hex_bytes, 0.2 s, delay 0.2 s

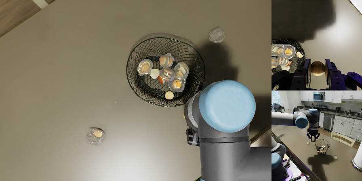R 131 803 45, -2 100 0, -20 0 -98, 22. Camera 1004, 0 99 13, 100 0 0

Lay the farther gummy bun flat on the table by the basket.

8E1901B7D800800800BDD
